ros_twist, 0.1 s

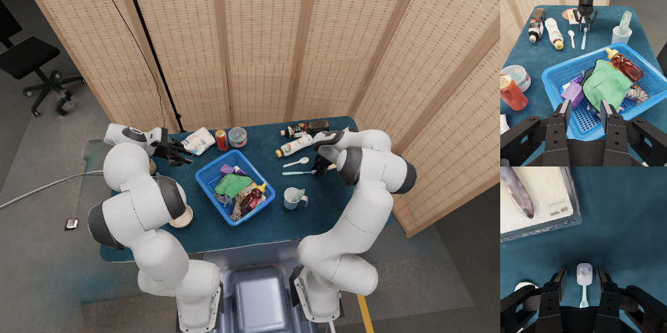R 540 -353 22, 1 35 -94, -100 3 0, 36. L 503 259 280, 4 -76 -65, -100 -5 0, 35. Camera -166 21 1248, 53 -2 -85, -8 -100 -2

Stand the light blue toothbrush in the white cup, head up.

right_twist: {linear: {x: 0.000, y: 0.000, z: 0.000}, angular: {x: 0.00, y: 0.00, z: 0.00}}
right_gripper: {position: 0.033}
left_twist: {linear: {x: 0.000, y: 0.000, z: 0.000}, angular: {x: 0.00, y: 0.00, z: 0.00}}
left_gripper: {position: 0.035}
